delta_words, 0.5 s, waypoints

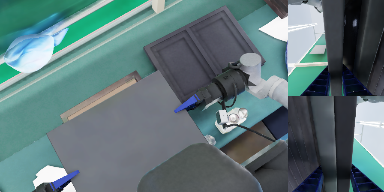R 105 898 201, -84 1 -54, -1 -100 0, 50. L -195 867 13, 85 4 53, -4 100 -2, 23. Camera 1124, 0 96 28, 100 0 0

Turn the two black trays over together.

R right 0 close 20 L left 4 up 2 near 2 tipaway 0 open 15
